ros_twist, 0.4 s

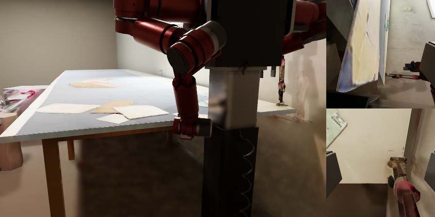R 298 -434 169, -3 -3 -100, 3 -100 3, 78. L 109 117 19, 79 -60 -11, 9 -7 99, 78. Camera -811 572 273, 92 -32 -21, -32 -95 0

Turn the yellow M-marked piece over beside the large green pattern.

right_twist: {linear: {x: 0.000, y: 0.000, z: 0.000}, angular: {x: 0.00, y: 0.00, z: 0.00}}
right_gripper: {position: 0.077}
left_twist: {linear: {x: 0.002, y: -0.003, z: 0.000}, angular: {x: 0.00, y: 0.00, z: 0.00}}
left_gripper: {position: 0.071}
